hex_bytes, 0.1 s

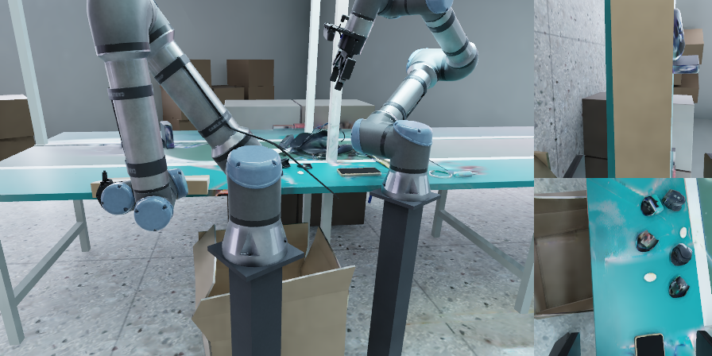R 220 85 1220, -28 93 22, -2 -24 97, 87. L -376 400 1091, -9 27 96, -4 -96 27, 88. Camera 432, 0 31 95, 100 -1 0

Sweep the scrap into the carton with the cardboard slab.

8008008008008008000028077FE84E800800800000
